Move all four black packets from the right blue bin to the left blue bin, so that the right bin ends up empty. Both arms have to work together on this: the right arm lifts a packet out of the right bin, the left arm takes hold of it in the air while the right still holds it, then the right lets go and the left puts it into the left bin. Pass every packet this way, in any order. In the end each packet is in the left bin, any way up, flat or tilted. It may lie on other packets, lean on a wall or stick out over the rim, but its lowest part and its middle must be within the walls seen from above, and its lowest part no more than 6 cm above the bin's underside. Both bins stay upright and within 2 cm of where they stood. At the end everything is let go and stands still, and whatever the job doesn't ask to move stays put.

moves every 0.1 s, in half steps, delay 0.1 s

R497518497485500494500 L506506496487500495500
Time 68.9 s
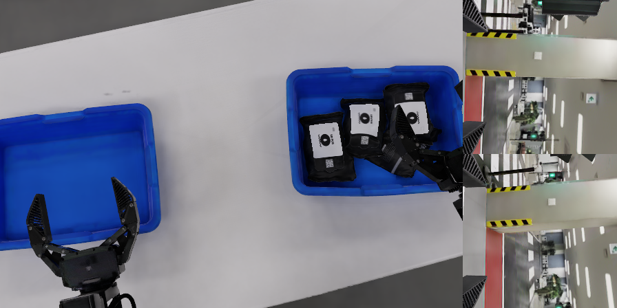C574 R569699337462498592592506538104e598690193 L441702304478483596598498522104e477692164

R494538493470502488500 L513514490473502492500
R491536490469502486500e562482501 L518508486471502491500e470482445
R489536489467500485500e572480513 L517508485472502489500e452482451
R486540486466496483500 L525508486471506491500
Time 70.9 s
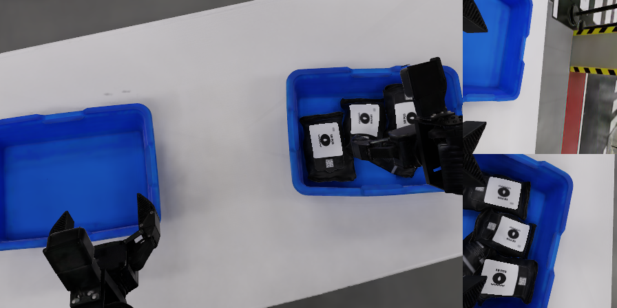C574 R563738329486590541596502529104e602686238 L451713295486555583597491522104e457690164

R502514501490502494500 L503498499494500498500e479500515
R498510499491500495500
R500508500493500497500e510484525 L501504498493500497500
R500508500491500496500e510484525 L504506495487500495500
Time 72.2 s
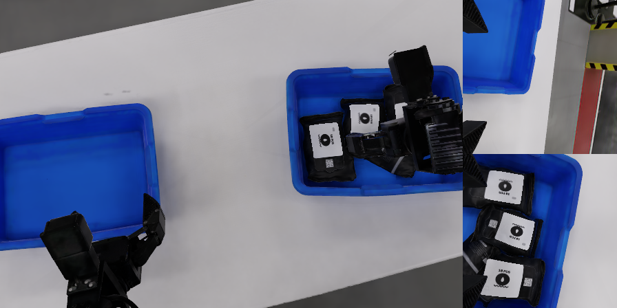C574 R564743333493594535598500520101e602682247 L456713295496562579596481520100e455692170

R492528553500532500488e483490528 L531502510498506471491e483498511
R490530552500530500488e486486531 L522502509499504480494e471494504
R498534549501526498491 L507504505500502489500
R496536533500518500495 L513504501499502491500
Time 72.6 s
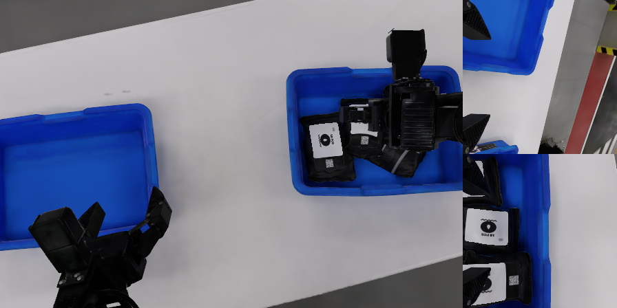C574 R564749344502593537600499497087e597681251 L462714297508562578593467517091e453692172

R489540513499510502500 L507502503498500493500
R495526502 L506500502e478492496
R495522496 L504498501501500496500e471490493
R498524499 L507504498500504496500
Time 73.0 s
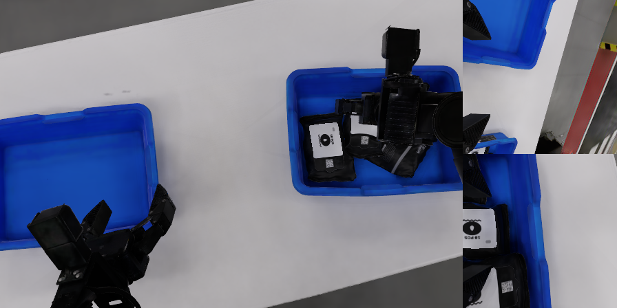C574 R563754346503593537600500492085e595680253 L463713298510561579592463517091e452691172

R499520497 L507506498
R499514497 L504502501500500496500
R499514497e511494504 L506500502500500494500
R501516496e511494504 L507500503500502494500e486496499
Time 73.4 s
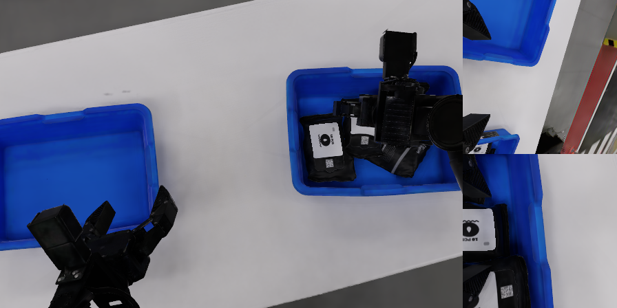C574 R561757346502593537600501492085e595680253 L464714297514561578590460515091e450690171

R508516497 L507500503500502494500e483494500
R506516496 L508502501500502494500
R506516496 L510500502500502494500
R505520493498500499494 L506502502
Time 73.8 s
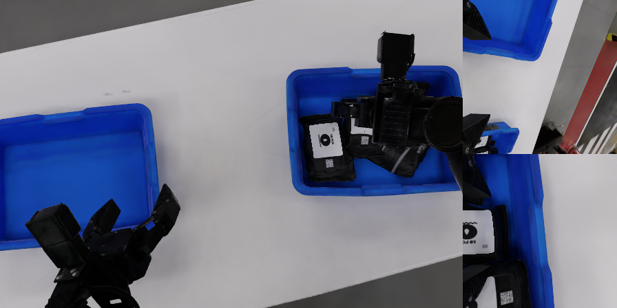C574 R561759347502593537600501493085e595680254 L466714298518560578589456514091e448690171

R507522494498500499494
R507520492497500497494
R510518491497502497495 Le490496498
R508516490 Le488496498
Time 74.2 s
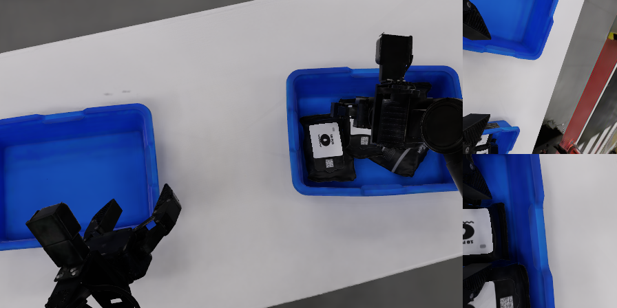C574 R561760347502593538600501493081e595679254 L466714298518560578588455514091e448690171

R508514490
R506514490496500499494e510496502
R506514490496500499494e510496502
R510512491497500497488
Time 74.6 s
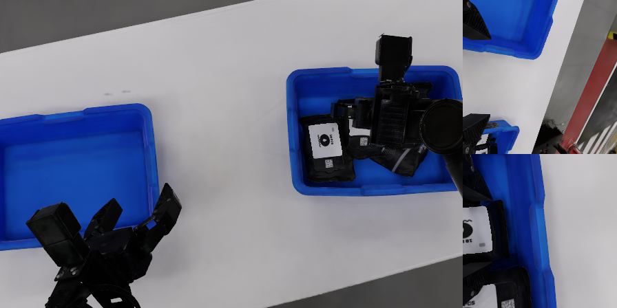C574 R561761347501593537600501493076e596679254 L466714298518560578588455514091e447690171

R509510493499500497488
R507508494498500499488
R505508491498500499488
R505508491498500499488
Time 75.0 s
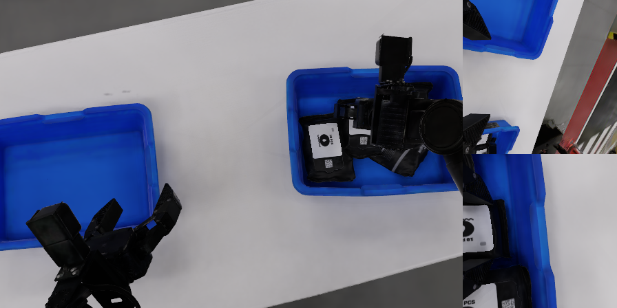C574 R561761347502593537600501493067e596679254 L466714298518560578588455514091e447689171

R505508491498500499488
R505508491498500499488
R505508493499500497494
R505508493497500497494
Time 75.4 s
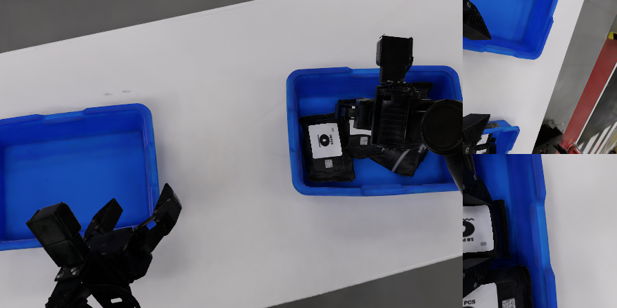C574 R562761347502593538600501492066e596679254 L466714298518560578588455514091e447689171

R505508493496500499494
R505508493498500499504
R503506493
R503506493
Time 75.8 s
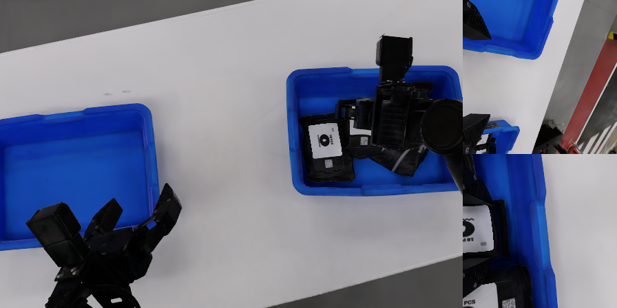C574 R562761347502593537600501492066e596679254 L466714298518560578588455514091e447689171

R502506494
R502506494
R502506494
R502506494
R502506494
R502506494
R502506494
R502506494
R501496496 L513500505499504487500
R501484498 L527502508500508472500
R499476502 L525500514501508470500
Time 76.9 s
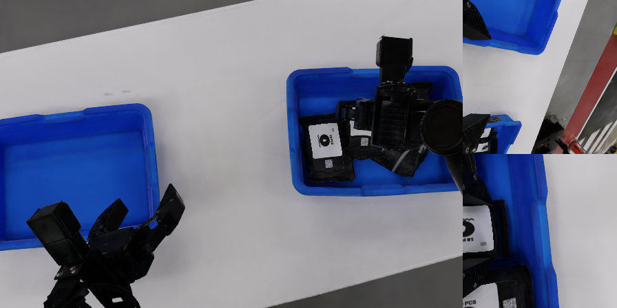C574 R562761345503593536600499493066e596679254 L470714299527558577584447511091e447690172

R496468511 L527502515501508470500
R494464515 L528500517502508468500
R492460514 L528502515500508468500
R490440515502498511500 L528502515499510470500
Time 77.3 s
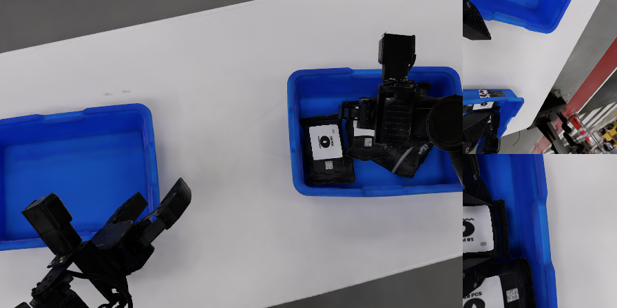C574 R563757345504594535600499492066e598679254 L476715301544550575570429506091e446690176

R490424513503498520500 L530502516501510470500
R497418518504498529500 L531500514501510470500
R496426511501496535500 L534502513500510468500e491500524
R491434507501496537500 L533500515500510468500e491498529
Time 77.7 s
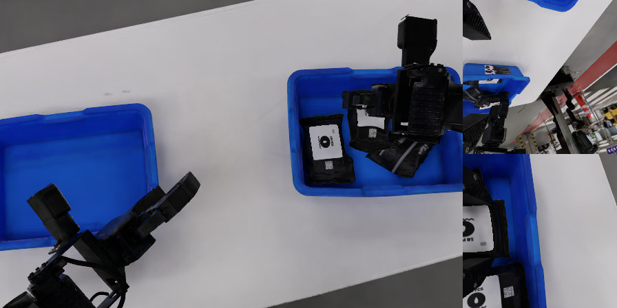C574 R561744345484593534598518496066e602677254 L483715304560537571552414501091e446691181

R479440505501496537500 L531504514499510470500
R462450498499496536500 L531502514501510470500
R450454496498496538500 L533502515501510470500
R443464491499496536500 L533502515501510470500
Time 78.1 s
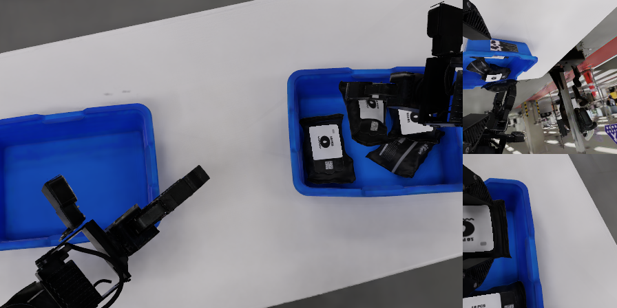C574 R554734344459586531590544499066e606676254 L489716306572522566531405498091e445691187

R440470489500496534500 L531500514501508470500
R432472487499496536500 L524500511499506480500
R430474486499496536500 L517502507498504489500
R432474487499496536500e501502496 L512496507502504490500
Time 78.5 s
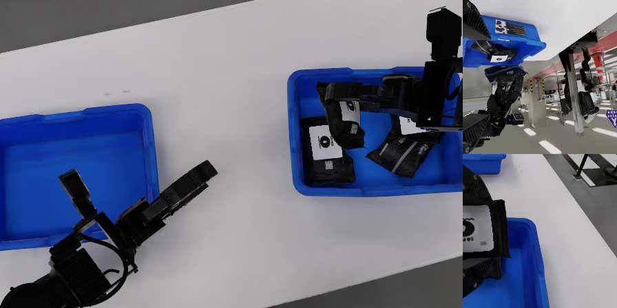C574 R541730341438574528577564500066e606677252 L493716308577511563516401497091e445690193

R432474487499496536500e501500498 L513498505502504490500e492494516
R437478484498494533500 L513498505499504491500e490494515
R435478485497494535500 L509502504499504491500
R430474486499494536500 L509498505501504492500
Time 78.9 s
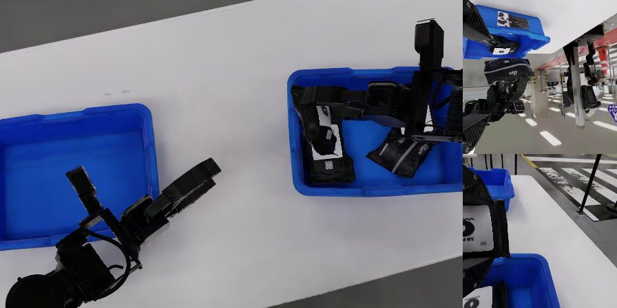C574 R528726337420556524557582501066e605678251 L496716309579505561509400497091e444690196

R430472488499496536500 L510500506501504492500
R432470488499496536500 L513498505501504492500
R430472488499494536500 L514500503499504491500
R431470490499494536500 L510496502500502494500
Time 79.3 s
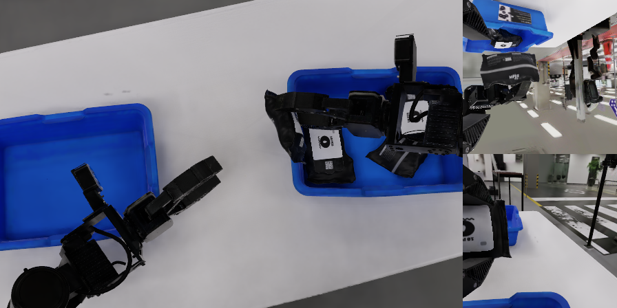C574 R515722333408533520534594501066e601679252 L497716309580500559503400496091e444689199

R435472490498496532500 L506498502
R457478496500498522500 L504496501
R462480498502498518500 L504498501
R465476501501498520500 L504496501
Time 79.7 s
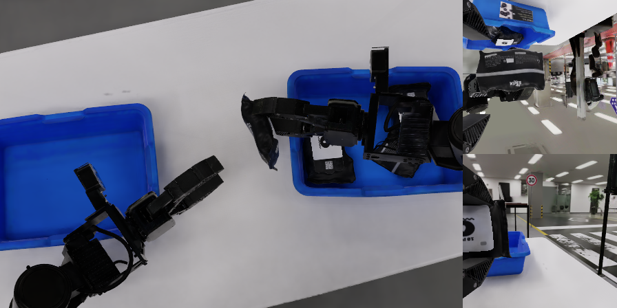C574 R506720331403518517518598500066e596679254 L497716309581500559502400497091e445689199

R463478496500496517500 L504496501
R470480501501498513500 Le491496501
R475480503502500511500 Le489496500
R480482503502500511500
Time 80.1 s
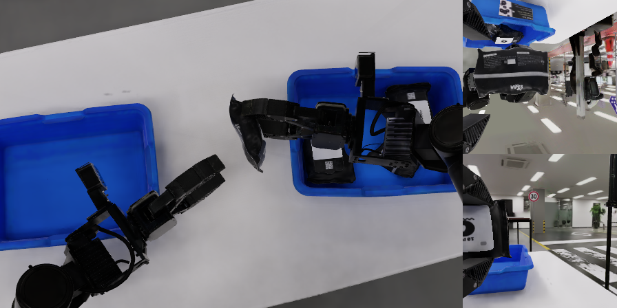C574 R501718329402508516508600499066e593679256 L498716309581499559502400496091e444689199

R482482502503498510500
R480484503501498509500
R483482506502500507500
R485484505502500507500
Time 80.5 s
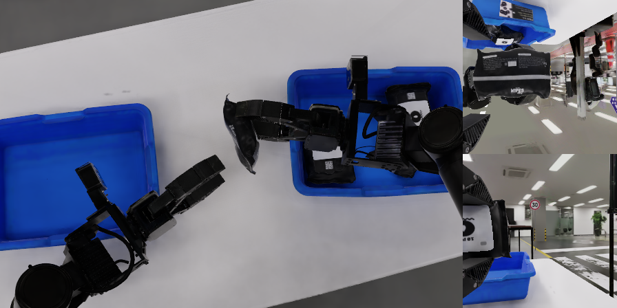C574 R498718328401504515503600499066e591678257 L498716309581499559502400496091e444689199

R486482503503500508500e500492511
R488486504e503492510
R495492502
R499488508
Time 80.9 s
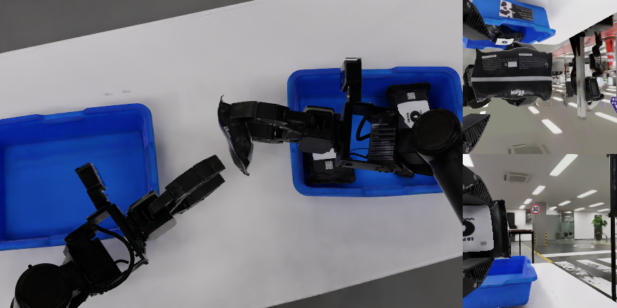C574 R497717328401501514501600499066e590678258 L498716309581499559502400496091e444689199

R498484510
R498484510
R497486507
R498490506
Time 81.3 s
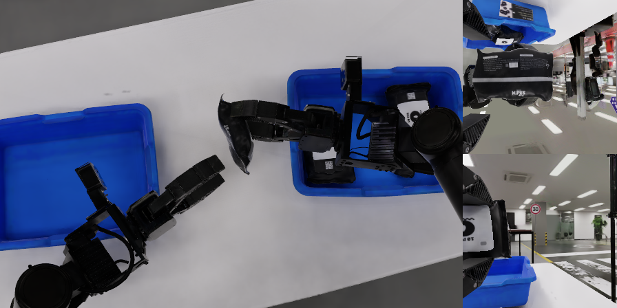C574 R497716328401501515501600500066e591677258 L498716310581499559502400496091e444689199

R499492504
R499494502
hold
hold
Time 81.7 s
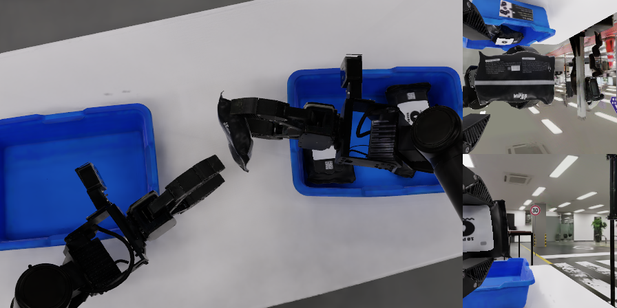C574 R497715329401500515500600500066e590677258 L498716310581499559502400496091e444689200

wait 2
L513500511
L522498521501502498500
L524496520
L516498513
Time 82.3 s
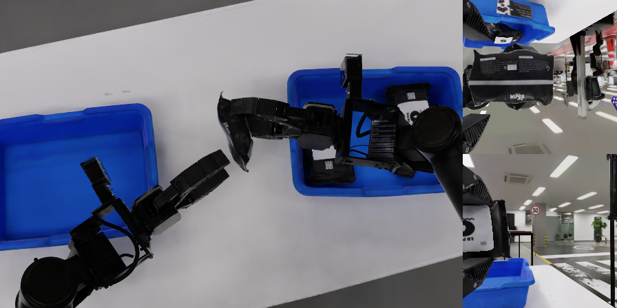C574 R497715329401500515500600500066e591677258 L501715312581498558501400496091e445689202

L514502508
L512504507
L512502507
L512502507
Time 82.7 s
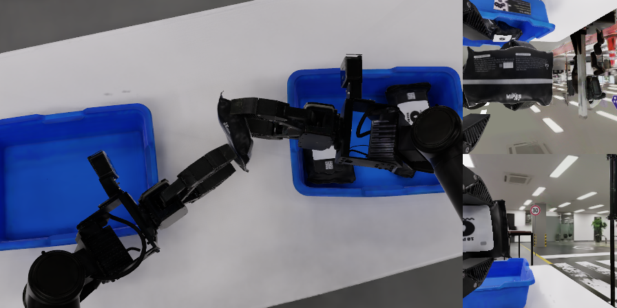C574 R497715329401500515500600500066e591677258 L503715314581498558501400496091e446689204

L512502507
L510502506e495496507
L510502506e493496508
L509506504
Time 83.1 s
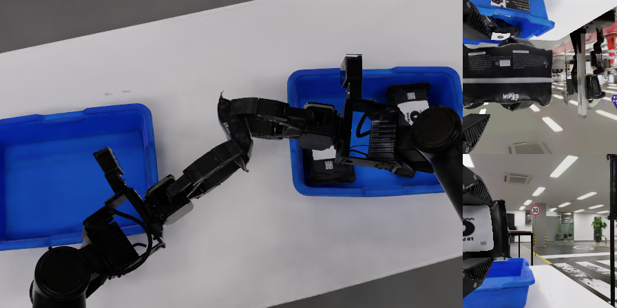C574 R497715329401500515500600500066e591677258 L505715316581498558501400495091e446689205

L511504504
L507502505498500499494
L506500502499500497494
L502500501501500498488
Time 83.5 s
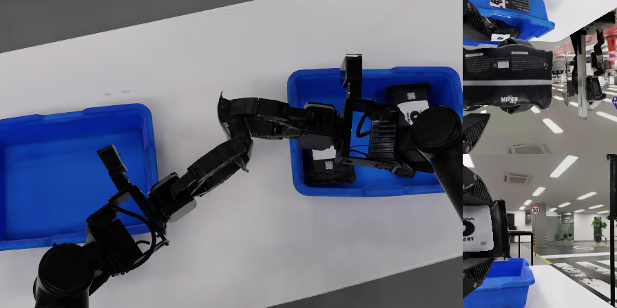C574 R497715329401500515500600500066e591677258 L506715316581499559501400496087e446689206

L503500499500500500488
L503502499500500500488
L503500499501500498488
L503500499498500499488
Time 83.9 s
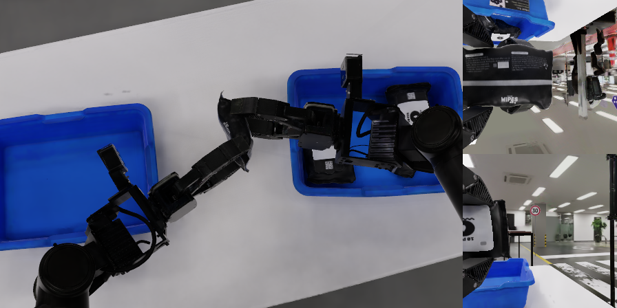C574 R497715329401500515500600500066e591677258 L506715316581498559501400496073e446689206

L503500499498500499488
L503500499500500500488
R497500497 L503500499500502500488
R497500497 L503498499500502500488
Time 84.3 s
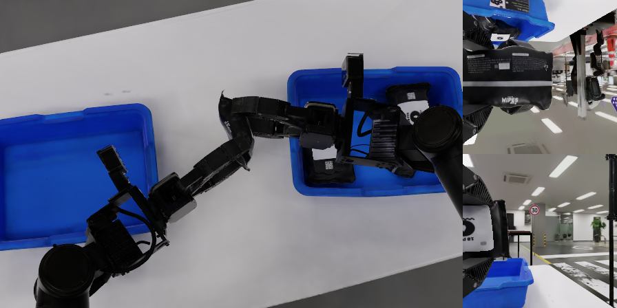C574 R497715329401500515500600500066e591677258 L506716316581498559501400496065e446689206

R497500497 L503498499500500500488
R497500497 L503498499500500500494
R497500497 L502498501500500500494
L502498501500500500494
